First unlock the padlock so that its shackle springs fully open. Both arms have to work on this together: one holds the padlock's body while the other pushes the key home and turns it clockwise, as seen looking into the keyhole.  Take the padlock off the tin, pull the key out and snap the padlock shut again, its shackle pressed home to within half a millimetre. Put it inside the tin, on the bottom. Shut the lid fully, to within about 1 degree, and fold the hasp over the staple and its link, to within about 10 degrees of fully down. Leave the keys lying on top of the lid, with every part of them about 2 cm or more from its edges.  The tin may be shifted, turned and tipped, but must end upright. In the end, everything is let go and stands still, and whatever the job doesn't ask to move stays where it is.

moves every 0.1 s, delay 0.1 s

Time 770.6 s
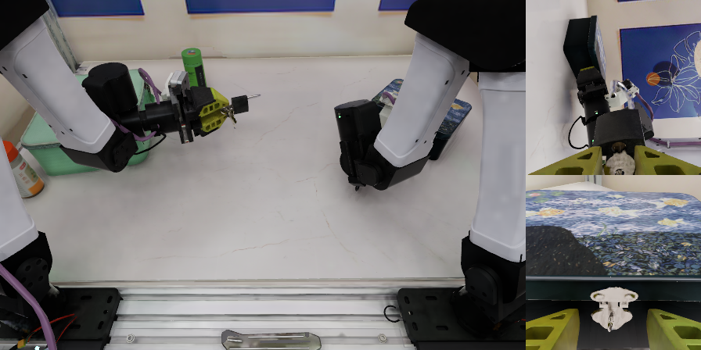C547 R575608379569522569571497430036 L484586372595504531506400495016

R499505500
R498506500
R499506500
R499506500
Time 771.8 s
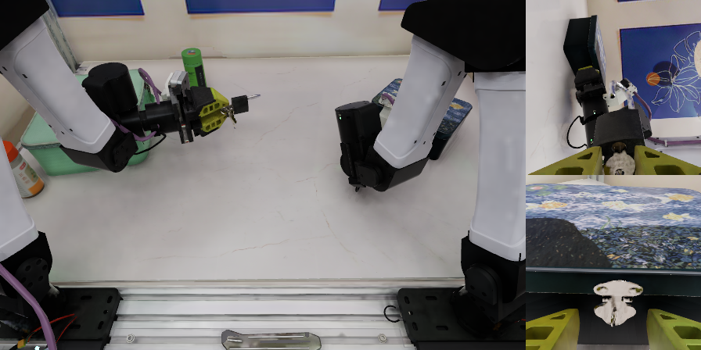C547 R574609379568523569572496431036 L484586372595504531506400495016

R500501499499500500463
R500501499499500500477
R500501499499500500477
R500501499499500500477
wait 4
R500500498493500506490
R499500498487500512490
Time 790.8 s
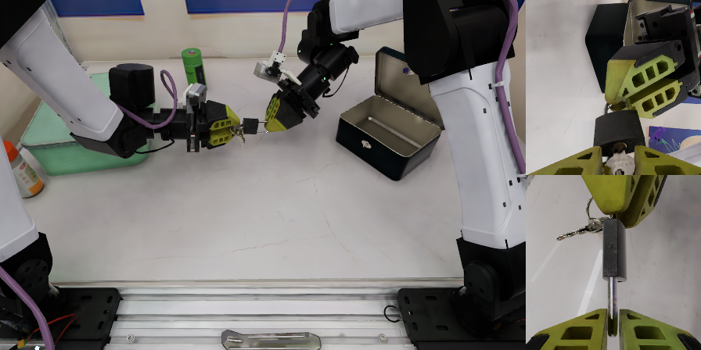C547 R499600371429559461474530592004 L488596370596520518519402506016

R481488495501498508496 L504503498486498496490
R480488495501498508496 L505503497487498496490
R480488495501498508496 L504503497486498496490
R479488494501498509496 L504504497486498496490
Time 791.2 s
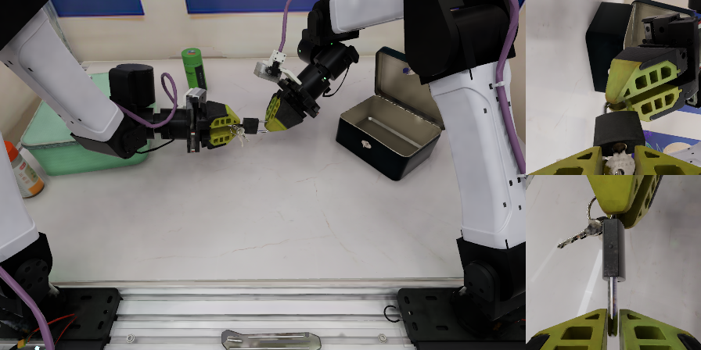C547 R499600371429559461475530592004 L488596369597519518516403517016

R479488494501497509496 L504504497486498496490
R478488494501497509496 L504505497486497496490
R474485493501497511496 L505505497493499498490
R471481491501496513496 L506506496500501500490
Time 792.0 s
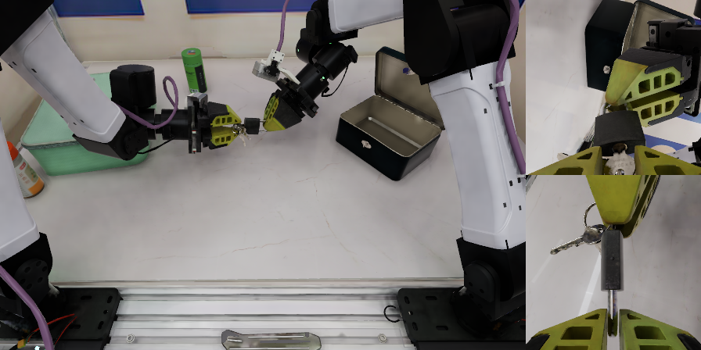C547 R498600371429559461474531592004 L489596369597518517514404523016

R472480492501497514496 L506505497504501502490
R477485494501497511496 L503505498
R481489496501497509496 L502504499502500501490
R484491497502498507496 L501504499
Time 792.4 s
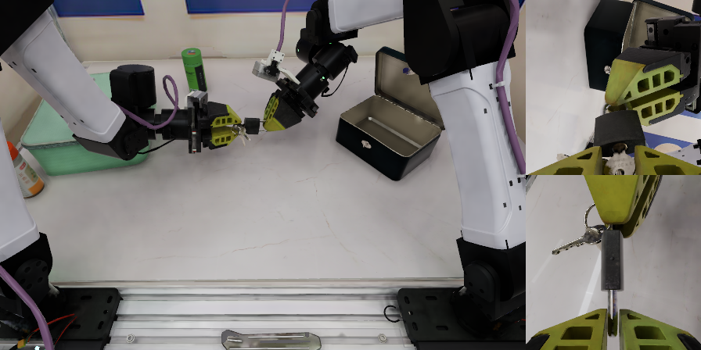C547 R498600371429559461474531592004 L489596369597518517515403520016

R486494498502498506496 L500504500501499501490
R486494498502498506496 L500504500
R488496499502498505496 L499503500
R491497499502498504496 L498503501
R493499500502499503496 L497503501502498501490
R495501501502499501496 L497503501
R496502501 L496502502
R496502501 L496502501
R496502501 L497502501
R496502501 L498502500
R496502501 L498502500
R496502501 L498502500
R496502501 L498502500
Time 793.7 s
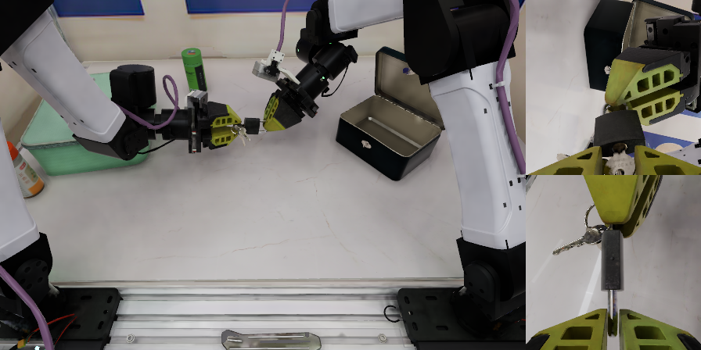C547 R498600371429559461474531592004 L489596369597518517515403519016

R497502501 L498502500
R497502501 L498502500
R497502500 L499502500
R498501500
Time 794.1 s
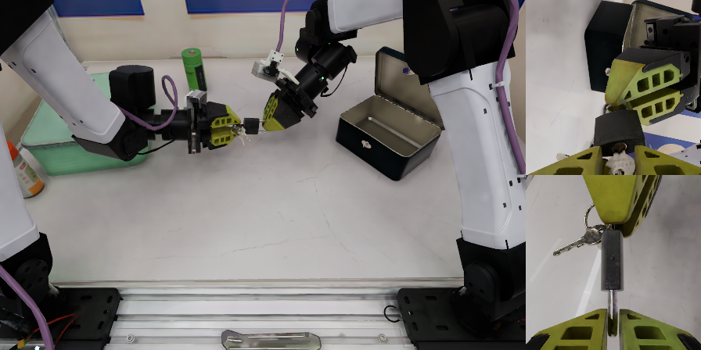C547 R498600371429559461474529592004 L488596369597518518515403518016

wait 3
R502503500500500499496 L499501500
R506505501500500497496 L498500500
R509508502500500496496 L497500501500499499490
R512510503500501495496 L496500501
R515512504500501494496 L496499502
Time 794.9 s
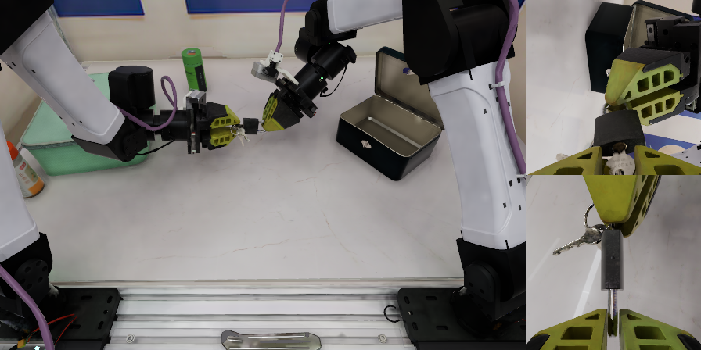C547 R497600371429559461474529592004 L488596369597518519515403518016

R518514505500501492496 L495499502
R518513505500501492496 L495499503
R519515504500501491496 L494498503
R521517505500501491496 L494498503500499499490
R523518505500501490496 L493498504
R524518505500501490496 L494498504
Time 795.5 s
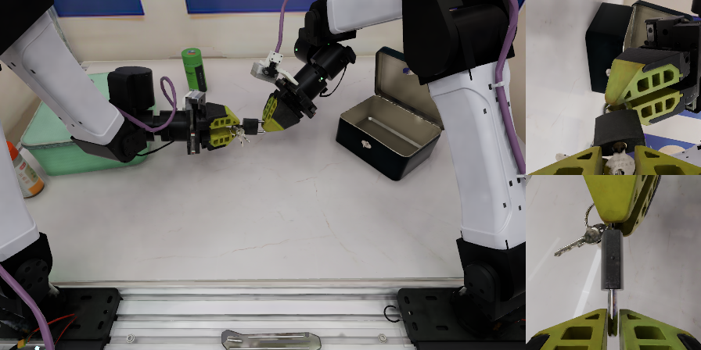C547 R498601371430560462474528592004 L487596369596518519515403518016

R525517505500501491496 L495497504
R525517505499501491496 L496497503
R526516504499501491496 L496497503
R524516503498501491496 L497497503
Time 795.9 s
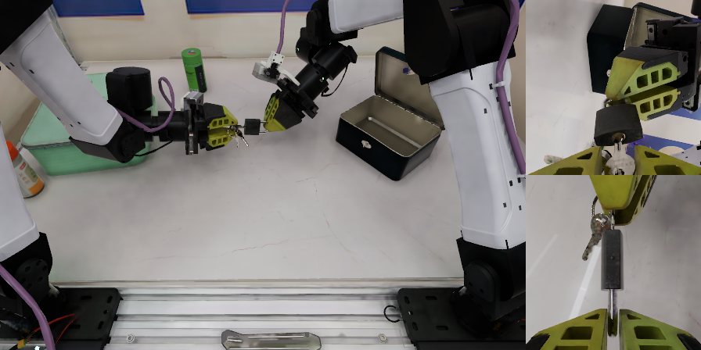C547 R499601372430561462474527593004 L487596370596518519515403518016

R523516503498501491496 L498497503
R522515501498501491496 L499497502
R519514500497501492496 L502498500
R517511500496501494496 L503500498
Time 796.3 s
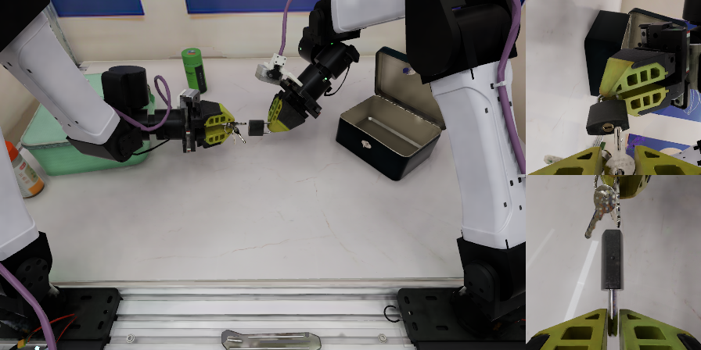C547 R502603373433565464475526593004 L485595371596517521514402517016

R514508500496501495496 L503501498
R509507498496501497496 L503501498
R504505498497500498496 L503501498
R500501498 L502501499
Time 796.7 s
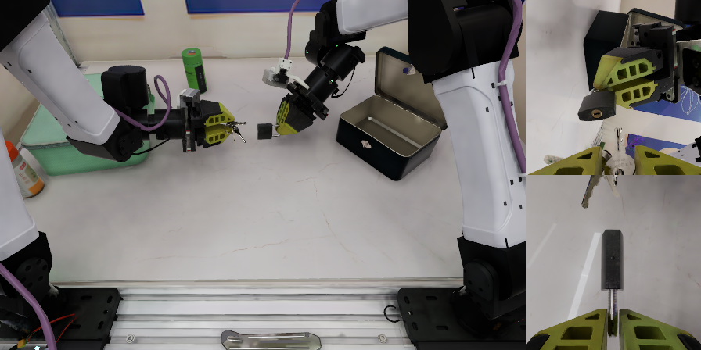C547 R505605373435566462477530592004 L485595371596517521514402517016

hold
R498499500
R498498501
R498498501 L501502499
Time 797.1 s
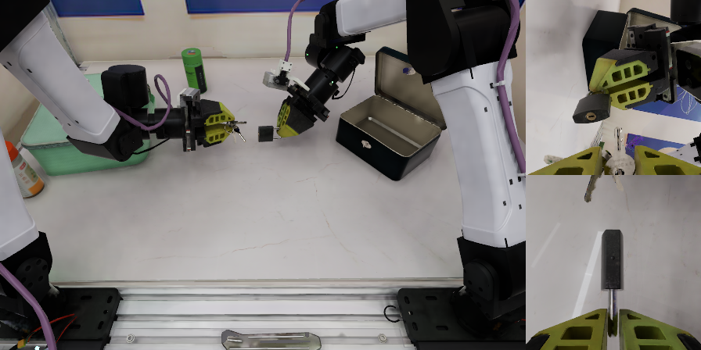C547 R505605372435566462477531592004 L486595371596517521513402517016

R498498501 L500502499
R498498501 L500502499
R498498501 L500502499
R498498501
R499499501
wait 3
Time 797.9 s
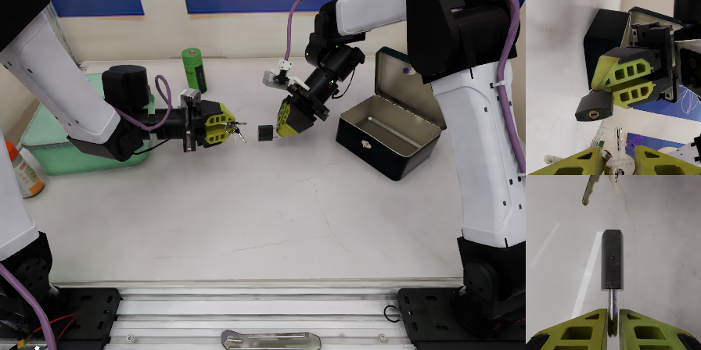C547 R505605372435566462477531592004 L486595371596517520514403518016

hold
R505485501506499492496
R510470501512498483496
R521460502517498475496
R526449499520498470496
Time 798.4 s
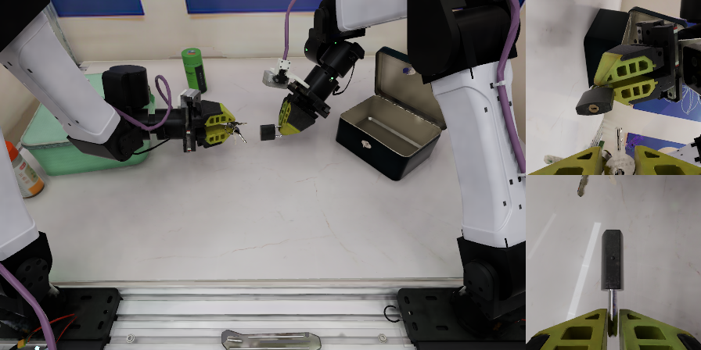C547 R507603374444575465478528594004 L486595371596517520514403518016

R536449499522498468496
R545456499521499466496
R554469500520500465496
R559476502521500464496
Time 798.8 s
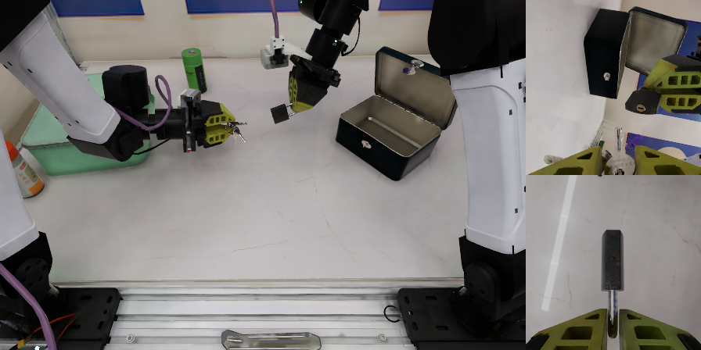C547 R517591374469593479480515597004 L486595371596517520514403518016

R562481504522499464496
R563485505523499464496
R564493508523498464496
R562498514525498465496
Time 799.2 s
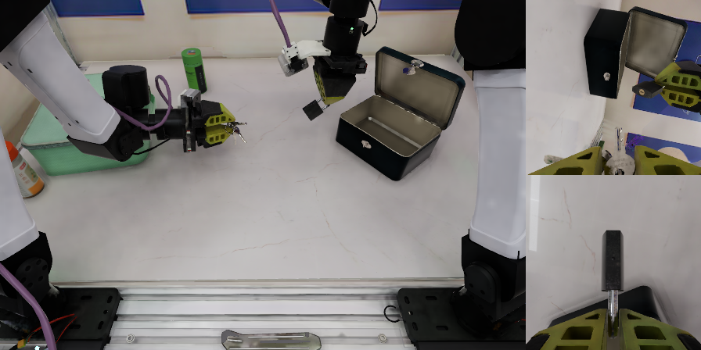C547 R533588373501600493481507598004 L486595371596517520514403518016

R558505524525498470496
R555507532526497474496
R538501531522498483496
R525492527519498489496
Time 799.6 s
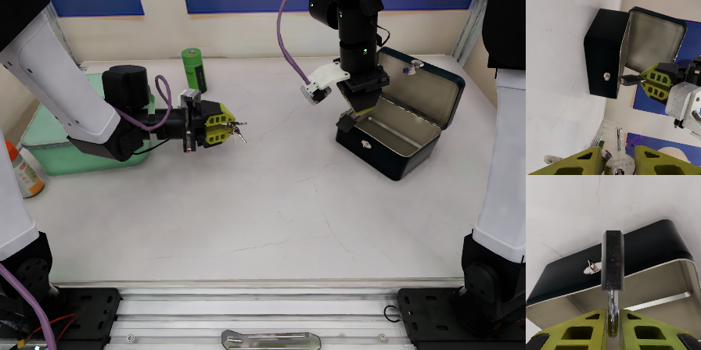C547 R548595375527596504478502598004 L486595371596517520514403518016

R515485523516499494496
R511484517514499496496
R510485513511500496496
R510486511511500496496
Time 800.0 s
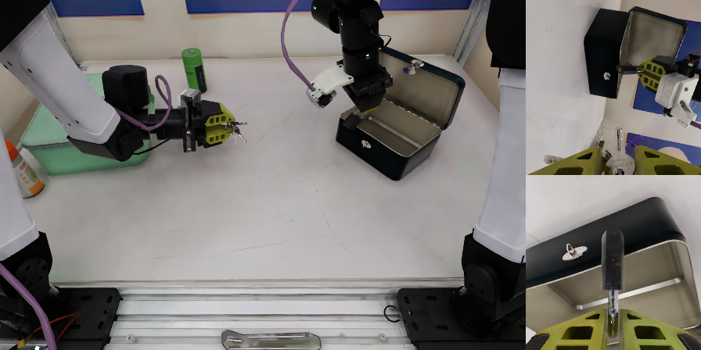C547 R549594377528595509477498597004 L486595371596517520514403518016

R509488510509501497496
R508492507506501497496
R505497505503501498496
R502501502
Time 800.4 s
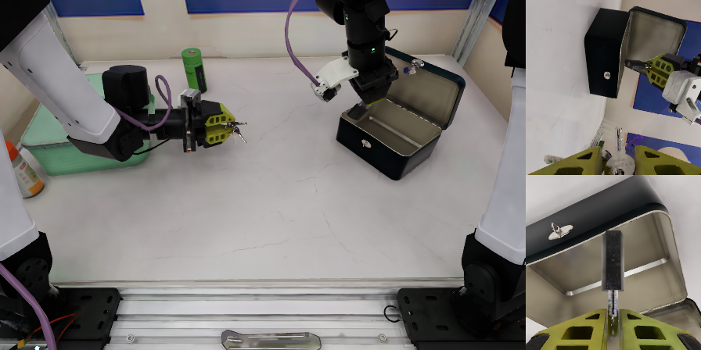C547 R551591380531594517477490597004 L486595371596517520514403518016

hold
R499502499
R499502498
R499502498
R499502499
R499501499
R499501499
R499501499
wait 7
R504508503
R510515507499501500496
R514523510500502501496
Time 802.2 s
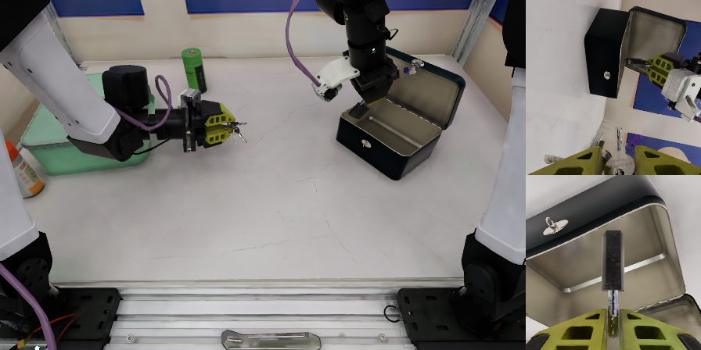C547 R552591380532593517478490597004 L486595371596517520514403518016

R515529512
R511532512500501501496
R506530512
R502527511
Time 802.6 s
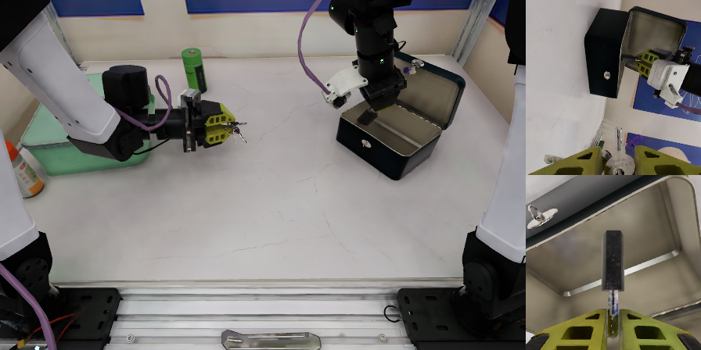C547 R558599382533593515481491598004 L486595371596517520514403518016

R501520509
R500518508
R501518506
R501520505499500501496
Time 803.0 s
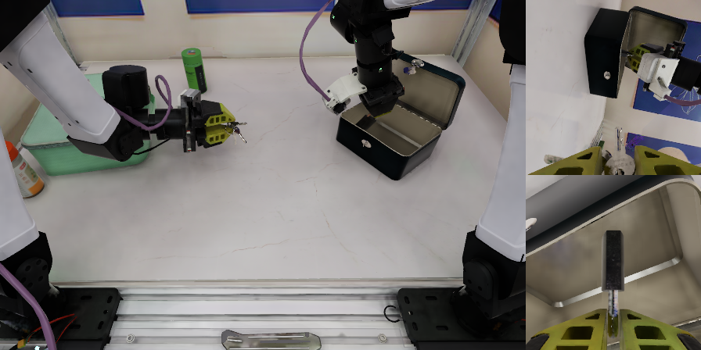C547 R558602383532593517481489598004 L486595371596517520514403518016

R502520504
R501519504
R501519504
R501517503
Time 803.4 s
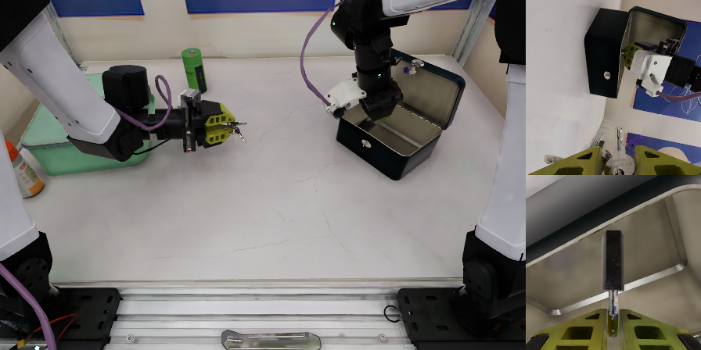C547 R559604384533593516481490598004 L486595371596517520514403518016

R501514503
R500512503
R500510503
R500510502
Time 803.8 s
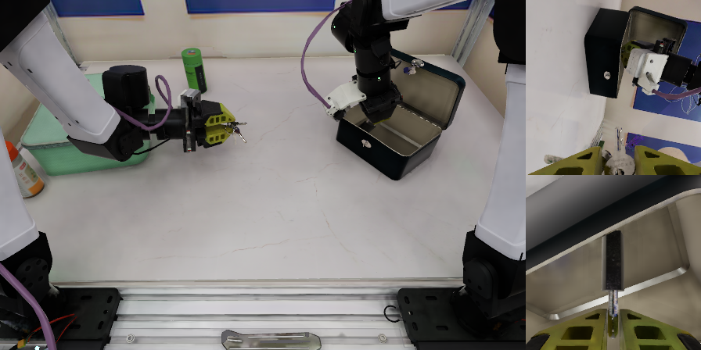C547 R559605384533593516481489598004 L486595371596517520514403518016

R500510502
R500509501
R500506500
R499502500
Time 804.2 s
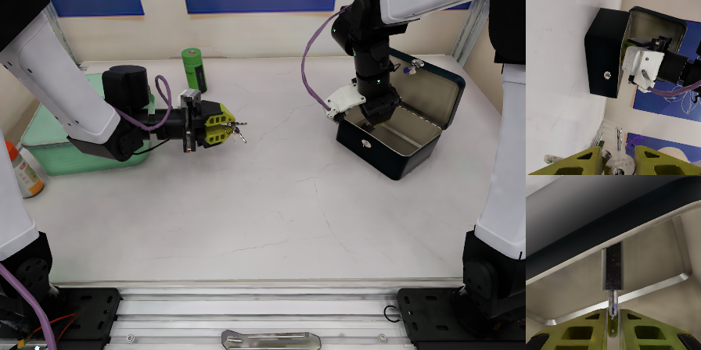C547 R559608384532593516481490598004 L486595371596517520514403518016

hold
R500503500
R500506500
R500509500
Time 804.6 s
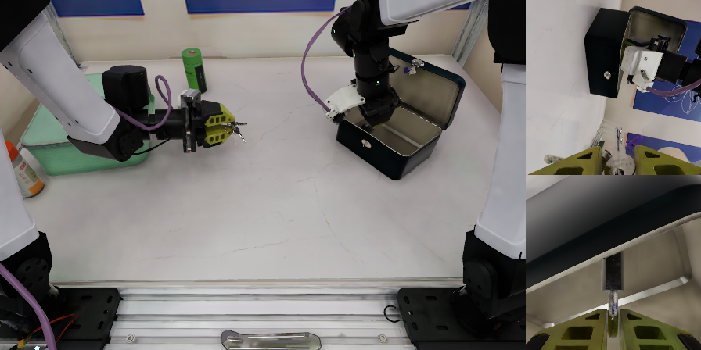C547 R559608385532593516481490598004 L486595371596517520514403518016

R500510500
R500500500
R500500500
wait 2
R500500501500500500514
R500500501500500500512
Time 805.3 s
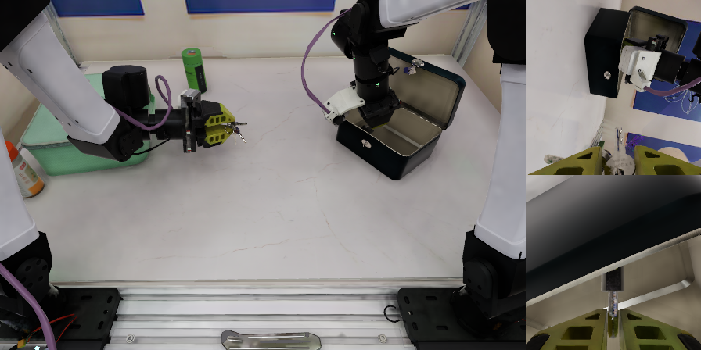C547 R559609385532593516481490598006 L486595371596517520514403518016

R500500501500500500509
hold
R500498501
R499498501
